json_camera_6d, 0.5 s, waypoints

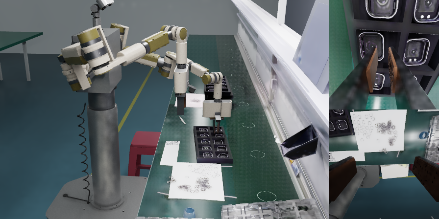R 69 -6 1553, 2 95 33, -13 33 -94, 84. L 278 113 2070, 1 94 34, -100 2 -3, 15. Camera 869, 0 -94 -34
{"right": {"position": [0.069, -0.006, 1.553], "rotation": [0.991, 0.029, -0.130, -0.132, 0.326, -0.936], "gripper": 0.084}, "left": {"position": [0.278, 0.113, 2.070], "rotation": [0.037, 0.338, -0.941, -0.999, 0.017, -0.033], "gripper": 0.015}}

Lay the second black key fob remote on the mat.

{"right": {"position": [0.070, -0.007, 1.555], "rotation": [0.991, 0.029, -0.130, -0.132, 0.326, -0.936], "gripper": 0.084}, "left": {"position": [0.279, 0.125, 2.067], "rotation": [0.026, 0.340, -0.940, -1.000, 0.015, -0.023], "gripper": 0.016}}
